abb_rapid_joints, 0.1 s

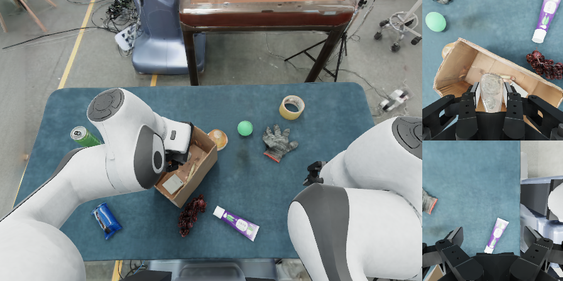R joints -1 -39 1 -154 1 112 44, 319 -248 298, -6 0 -100, -100 -1 6, 85. L joints 33 -16 -50 -144 -36 138 62, 451 84 221, 10 -24 -97, -99 11 -13, 34. Camera 225 -29 847, 40 4 -91, 6 -100 -2
T_ROB_R: MoveAbsJ [-1.0,-39.4,0.9,-154.2,1.0,111.6,44.1], vmax, fine, tool0;
T_ROB_R: g_MoveTo 85.0;
T_ROB_L: MoveAbsJ [33.4,-15.7,-50.3,-144.2,-36.2,138.2,61.7], vmax, fine, tool0;
T_ROB_L: g_MoveTo 34.0;

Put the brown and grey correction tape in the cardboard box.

T_ROB_L: MoveAbsJ [36.3,-4.2,-53.9,-143.2,-31.1,147.0,60.0], vmax, fine, tool0;
T_ROB_L: g_MoveTo 0.0;
